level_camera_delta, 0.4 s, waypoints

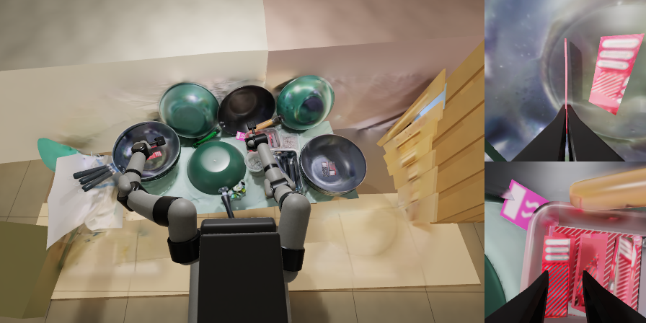R 71 1271 767, -10 87 48, 96 -4 27, 33. L -487 1218 692, -21 90 37, 35 43 -84, 1. Camera 1313, 1 89 46, 100 -1 0

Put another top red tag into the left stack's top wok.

R500500500500500500499 L502500502501502499499
